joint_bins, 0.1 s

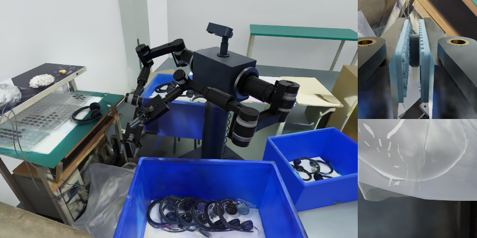R joints -22 56 -80 57 49 8, 559 -173 -173, 45 19 -87, 69 -69 21, 82. L joints -7 87 -86 136 -70 76, 535 -66 113, 78 -27 -56, -3 -91 40, 6. Camera 852 823 775, -47 -68 -56, -83 56 0

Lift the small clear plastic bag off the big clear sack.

129 127 128 129 128 127 255 128 128 128 128 128 128 0
